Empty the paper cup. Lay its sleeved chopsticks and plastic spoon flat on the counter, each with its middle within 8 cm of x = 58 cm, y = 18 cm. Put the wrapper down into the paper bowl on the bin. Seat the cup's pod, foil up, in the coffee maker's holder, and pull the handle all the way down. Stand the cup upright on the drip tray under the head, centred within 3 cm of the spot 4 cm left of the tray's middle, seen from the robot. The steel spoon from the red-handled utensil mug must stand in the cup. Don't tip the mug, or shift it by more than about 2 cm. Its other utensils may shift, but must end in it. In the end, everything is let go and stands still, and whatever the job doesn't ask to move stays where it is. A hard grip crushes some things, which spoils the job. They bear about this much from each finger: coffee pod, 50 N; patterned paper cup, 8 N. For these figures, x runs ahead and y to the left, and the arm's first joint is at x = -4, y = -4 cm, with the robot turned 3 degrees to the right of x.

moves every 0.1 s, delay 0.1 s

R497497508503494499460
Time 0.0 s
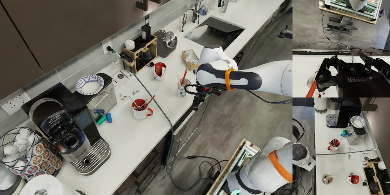C552 R572710398501597476443481420088e631603317

R495494515507488498460
R490487531513476494460
R484482544518467491466
R479479552519461487476
R477478556519459485486
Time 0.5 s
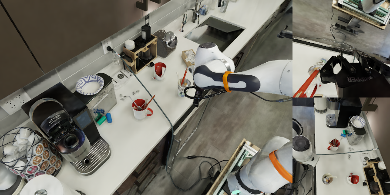C552 R570706406512599492467497406043e629603318

R477479558517458482500
R477479559515458480500
R478478560513459477500
R477478560512460474500
R476477560510461472500
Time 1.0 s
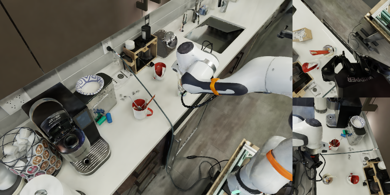C552 R563697425533591524521518404039e620604324

R476477559508463469500
R478479553506468470500
R481480547505473471500
R486483536503480476500
R489486528502486481500
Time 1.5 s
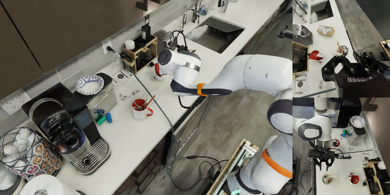C552 R556691443546574549563512423039e610606330

R493489517501492488500
R496491510500496493500
R498492506500498495500
R499492504500499496500
R500493503501500497500
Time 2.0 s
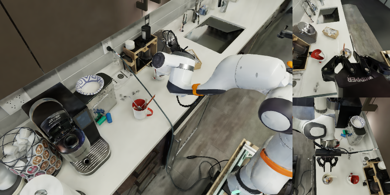C552 R555690447548570553569507428039e606608333

R500494502
R499496502
R499498501
hold
hold
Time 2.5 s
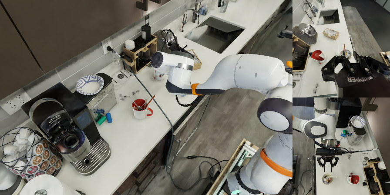C552 R554689447550568553569506428039e605608333

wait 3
R501505507
R503510514
R507517521500499500500
R511524527
R513528530
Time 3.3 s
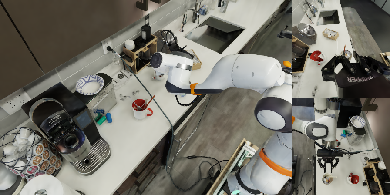C552 R556692450552567553568505427039e604609335

R515530529
R512525524500498503500
R509520519500498503500
R504513512500498503500
R501508507500498503500
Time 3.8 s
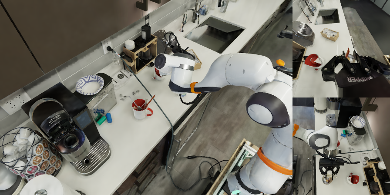C552 R561699458552567552568504427039e602611339

R499505504500498503500
R498503504500498503500
R499503504500498503500
R499503504500498503500
R500503503500499503461
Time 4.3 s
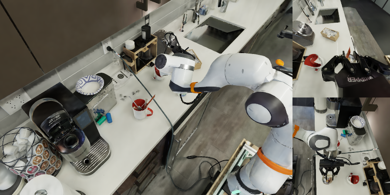C552 R561700459551568553569505428039e602611340

R501503501500499502461
R501503499500500501464
R501502497500500500474
R501501497500500500485
R500500497500500500495
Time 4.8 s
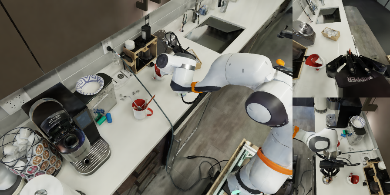C552 R561701460550568553569506428005e602611340

R500500497500500500495
R500500498500500500495
R500500498
R500500498
R500500498
R500500498
R500500498
R500500498
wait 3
R501487500
R503474500
R505451500
R507431500
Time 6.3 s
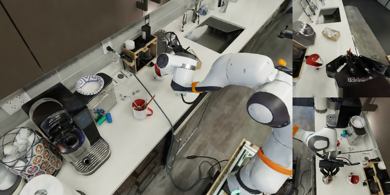C552 R561697459549568554570507429005e604610338

R508417499
R507412497
R501420490499503502495
R495430484499504504495
R482451470501506508495
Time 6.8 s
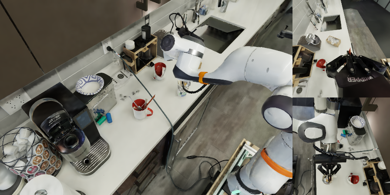C552 R564668458548568556569510429005e611607332

R472467459502508512495
R460485444504511517495
R452496433506514521495
R449504425507516523495
R450508421507516524495
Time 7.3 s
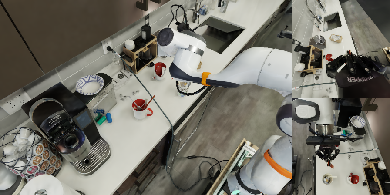C552 R548661440538573557559529424005e615604325

R452508420507517525495
R454507421507518525495
R454507422506518526495
R454507423505518526495
R453507425504518526495
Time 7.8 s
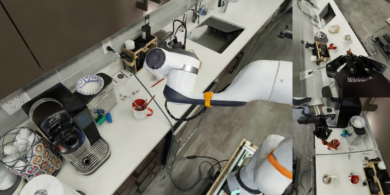C552 R527664410524577559531551420005e618603318

R451507426504518526495
R449509428503518527495
R447511428503518528495
R456516442501516525495
R464520456500514522495
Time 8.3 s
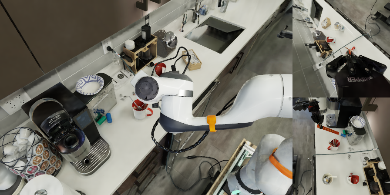C552 R510667385511579560500561421005e619603314

R471523468499513520495
R473525474499513519495
R476530479499512518495
R478535482499512517495
R479539486499511517495
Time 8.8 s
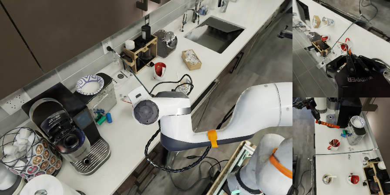C552 R500678370499580560472557423005e618603313

R480540489500511517495
R483542494500511516495
R486543498500510515495
R488544502500510515495
R489544504499509514495
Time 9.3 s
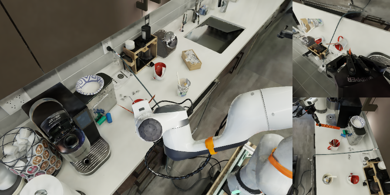C552 R496692366491580560454550427005e616603313

R491545506499509514495
R491545507499509514495
R491545508499509514495
R490545508498509514495
R490542508498509513495
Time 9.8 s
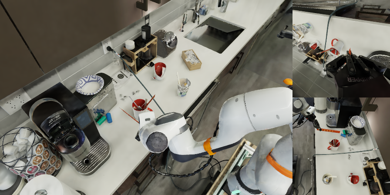C552 R495711366483578560439539432005e610604316

R489540509498508513495
R489538509498508512495
R489538510498508512495
R489540510498508512495
R488543510498508512495
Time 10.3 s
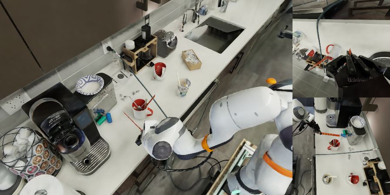C552 R495726367476576561428529436005e603607321

R489544510498506509495
R489543510498505507495
R488536509498503504495
R487529510499503503495
R484517510500502503495
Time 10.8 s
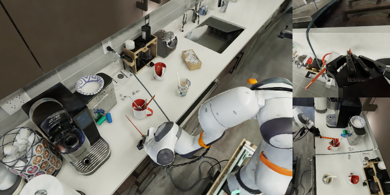C552 R496741367474576560424522439005e595610325

R483508511500502503495
R483502511501502503495
R484499511
R485498510
R486499510
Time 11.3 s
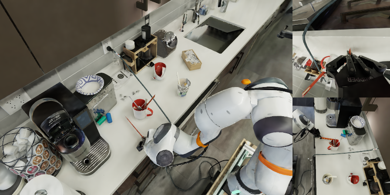C552 R495743367474576560423521439005e592612327

R488500509
R492501507
R496501504500500500526
R499500501500500500526
R501499500500500499524
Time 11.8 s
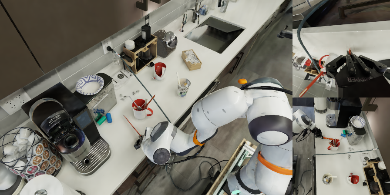C552 R491744369473575560422520440017e590613328

R502498499500500499514
R502498499
R502498499
R502498499
R502498499
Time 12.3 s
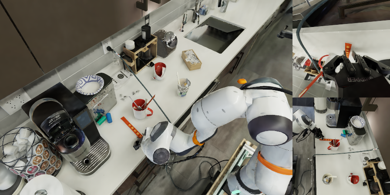C552 R491744369473575560422520440031e590613328

R502498499
R502498500
R502498500
R502498500
R502498500
R502498500
R502498500
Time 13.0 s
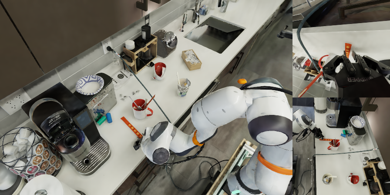C552 R491744369474576560423521440031e590613328

R502499500
R502500500
R502500500
R502501500
R502500499
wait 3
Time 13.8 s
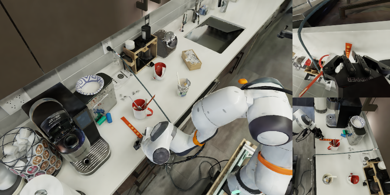C552 R492743369474576560423521440031e591612327

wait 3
R502489496
R504478492
R513460492
R522447494499500500500
R539445508496502500500
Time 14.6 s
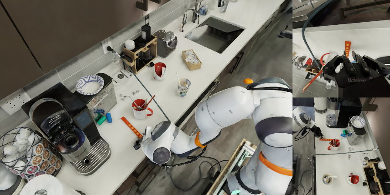C552 R493736367475576559422521441031e598609324

R552447520494503500500
R564453533491503500500
R570457541489503501500
R570459546489503501500
R568460548489503502500
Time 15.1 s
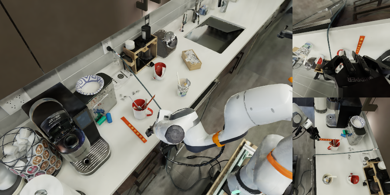C552 R512720377482582554419519444031e617604316

R561463553489503502500
R554466558489503502500
R546471566489503501500
R540475573489504499500
R531480581490505498500
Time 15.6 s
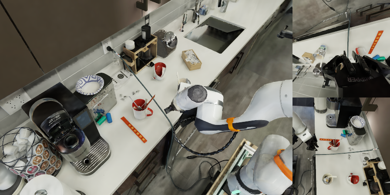C552 R538708401485590540415510448031e634603314

R522482588491506497500
R513487595491506496500
R507492600491506494500
R504495604492506493500
R502496606493506493500
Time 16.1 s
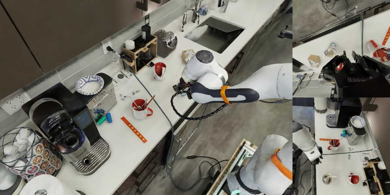C552 R548702428489596527412503453031e628604323

R501497599494505493500
R502498591496505492500
R502499575498504493500
R501500561499503493500
R501501544500502495500
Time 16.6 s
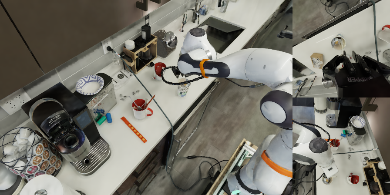C552 R549700450494598520410503457031e611607335

R501500532501501496500
R502500525502501497500
R503499521502501497500
R504499519502501497500
R504499518502501497500
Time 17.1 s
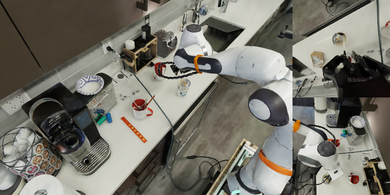C552 R548700456496598518409504458031e605610340

R504500517502501497500
R502501512
R501501507
R500500503
hold
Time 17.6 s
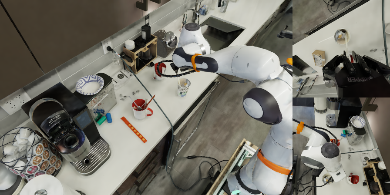C552 R549701460498598520409506459031e603612342

R502498498
R502498498
R502499498
R502499497
R502499497
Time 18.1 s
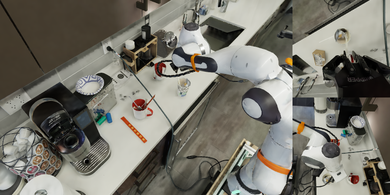C552 R549701461498598520409507458031e603612342

R501499497
R501499497
R501499497
R501499497
R501500497
R500501497
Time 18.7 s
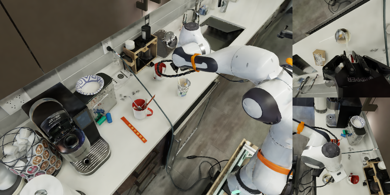C552 R549700461498598520409507458031e603612342

R500501497
R500501498
hold
hold
hold
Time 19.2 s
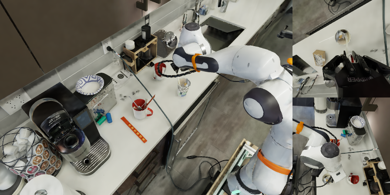C552 R550701460498598520409507458031e603611341

R498500501
R498500501
R498509502500501500500
R498518504499502500500
R498529506499503500500
R497538510499504500500
R496537513499504500500
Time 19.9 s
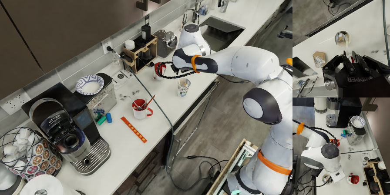C552 R550705459500598518409508460031e602612342

R495534514500504501500
R495523514500503502500
R495513512
R495506511
R494503510
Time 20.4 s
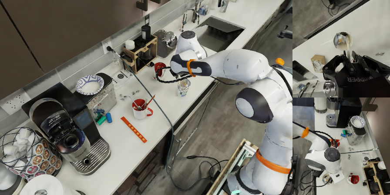C552 R551713460502599517408508463031e599614345

R494503510
R494503510
R495503509501500502469
R497503508501499500469
R497502506500499500473
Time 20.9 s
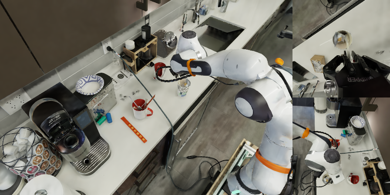C552 R550713461500598518407506464017e599615345

R498501504500499500483
R499500502500499500490
R501500500500498499490
R501500499500499499490
R501500498
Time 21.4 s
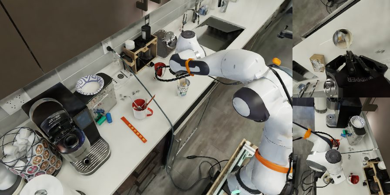C552 R549714463500598518407507464010e598615346

R501500498
R501500498
R501500498
R501500498
R501500498
R501500498
R501500498
R502500498
R502500499
R502500499
R502500499
R502500498
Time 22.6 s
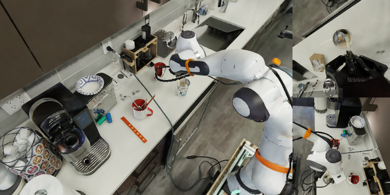C552 R549714463501598518407507463010e598615346

R502500498
R501500498
R501500498
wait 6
R499488505
R497478511
R495453514
R493431517
R493414515
R494407512501498501490
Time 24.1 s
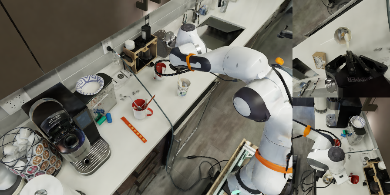C552 R548699465501598517407507464010e599615345

R489416503501494500490
R484428495502490499490
R472450480503482497490
R460467466505474496490
R448480450506467495490
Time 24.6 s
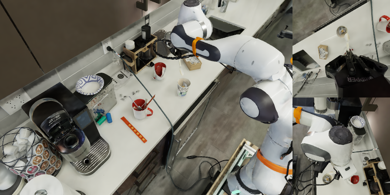C552 R543674460500598520412510454010e603612341

R442487438506462495490
R441491431507459495490
R441491430508457495490
R442491431509457495490
R442491432510457494490
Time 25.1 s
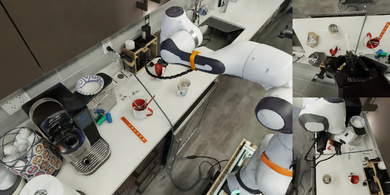C552 R521670435499596526443521420010e606608332

R442491433510457494490
R442491434510458493490
R441491434511458492490
R440491435511458491490
R439491436511458491490
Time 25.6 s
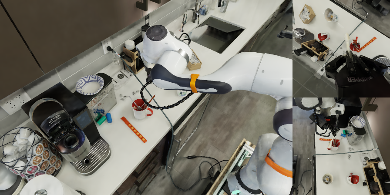C552 R500667408495593536491535407010e609606325

R438491436511459490490
R437491437511459489490
R436492438511459488490
R436501442512458485490
R436510446513458483490
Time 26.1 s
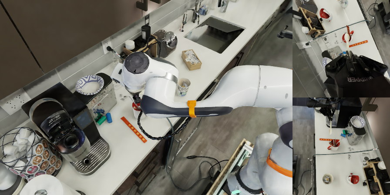C552 R481665380489589544541545421010e605606320

R443529456513458481490
R450544463514458480490
R461563477514458480490
R469577486513458480490
R480587493512460480490
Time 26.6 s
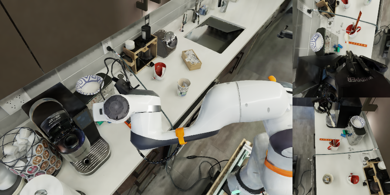C552 R468678366487583554580541456010e596609318

R487591496512462480490
R490592496511463480490
R491592496511464480490
R491586496510467481490
R491580496509470482490
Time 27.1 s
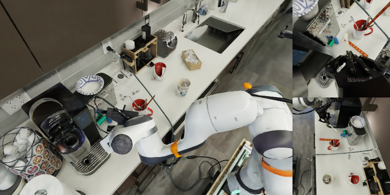C552 R467715364483576563598517506010e586614319

R490567497507475486490
R489557498505480489490
R489548498502486493490
R489544498500490495490
R489538498499493497490
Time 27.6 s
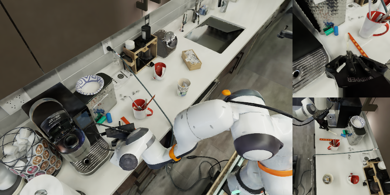C552 R468736364481573565596501528010e577620320

R488533499498495499490
R487522499498497501490
R486514499498498502490
R485508499498499503490
R485505498497499503490
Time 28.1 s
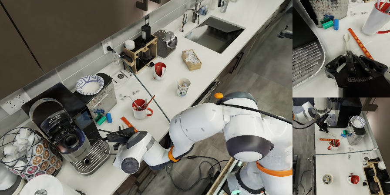C552 R468743364481573565595497531010e574623321

R485505498497499503490
R486505498497499503490
R488506499
R492505500
R496504500499500500514
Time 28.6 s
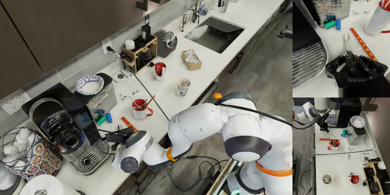C552 R465744364478574564595500532010e572624321

R498502500500500500513
R500500500500500500513
hold
R502498500
R502498500
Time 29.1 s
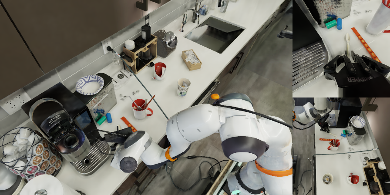C552 R464745364478574564595501532023e571625321

R502498500
R502498500
R502498500
R502498500
R502498500
R502498500
R502498500
R502499500
R502499500
R502500500
R502500500
R503500500
R503500499
R502500499
hold
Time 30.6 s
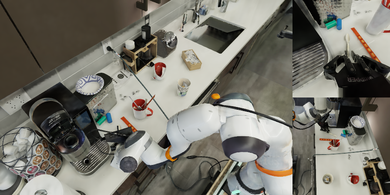C552 R464745364478574564595501532023e572624321

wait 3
R502489495
R503477491
R513463490501501500500
R523454490502502499500
R543457502506503498540
